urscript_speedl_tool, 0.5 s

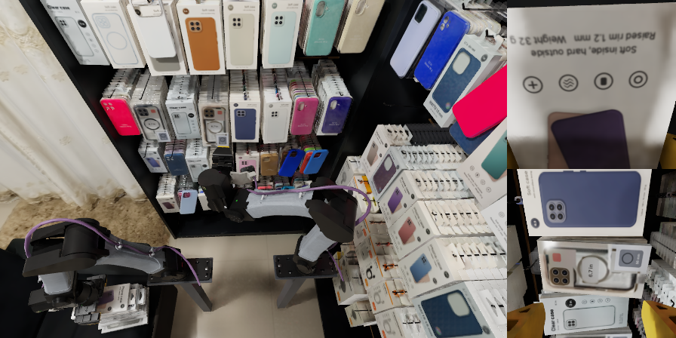R -75 622 520, 5 6 100, 1 100 -6, 61. L -512 980 159, -6 100 2, -15 -3 99, 88. Camera 1192, 2 80 60, 100 -2 0

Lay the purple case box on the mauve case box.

speedl(in_tool([0.000, 0.000, 0.000, 0.00, 0.00, 0.00]), a=5) # right
rq_move(84) # right
speedl(in_tool([-0.005, -0.001, 0.004, 0.00, 0.00, 0.00]), a=5) # left
rq_move(25) # left
